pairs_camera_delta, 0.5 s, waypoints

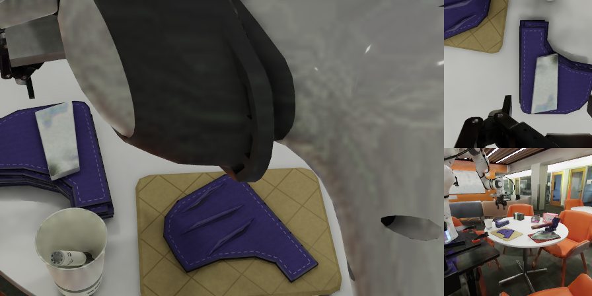R -199 -77 898, -6 61 79, -96 19 -23, 87. Camera 871, 8 -61 -79

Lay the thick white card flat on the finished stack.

position x=-3 y=+0 z=+1 rotation rx=+0.1 ry=-0.3 rz=+0.3 grip=+1
